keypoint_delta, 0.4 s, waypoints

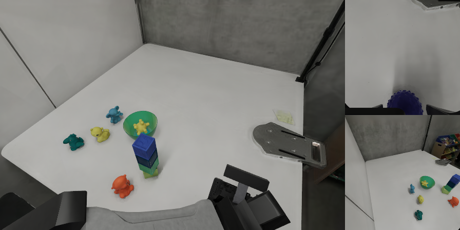R 136 555 145, 28 78 56, 90 0 -45, 74. Camera 668, -2 72 69, 100 3 0

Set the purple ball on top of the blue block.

R501539501504501498496501501
